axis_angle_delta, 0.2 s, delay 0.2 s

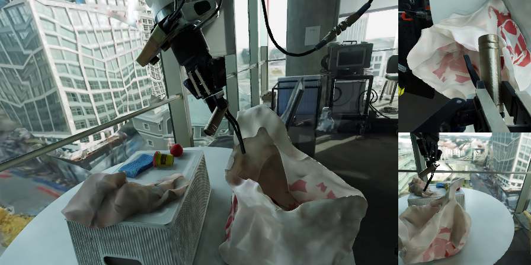R 535 137 363, -35 -18 -92, 93 2 -36, 25. Camera 168 424 470, 80 -50 -34, -56 -82 -11

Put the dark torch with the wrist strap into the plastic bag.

position: -6.8 -3.6 -4.2; rotation: -0.88 -0.13 -0.46 14.8; gripper: 0.0
